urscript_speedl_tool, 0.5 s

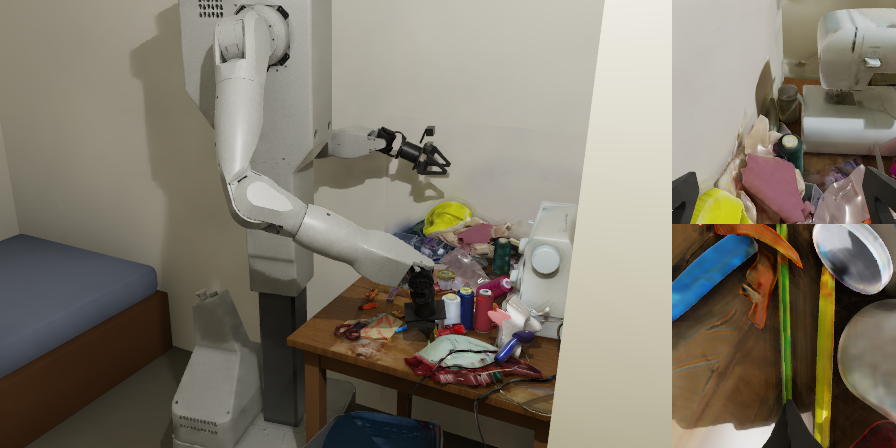R 238 876 1560, 16 94 29, 99 -14 -9, 0. L 342 565 2063, 90 35 -26, -28 2 -96, 90. Base. Camera 894, 0 34 94, 100 0 0

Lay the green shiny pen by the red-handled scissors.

speedl(in_tool([-0.001, -0.009, -0.020, 0.08, -0.02, 0.00]), a=5) # right
rq_move(210) # right
speedl(in_tool([0.000, 0.000, 0.000, 0.00, 0.00, 0.00]), a=5) # left
rq_move(2) # left
set_base([0.000, 0.000, 0.002])
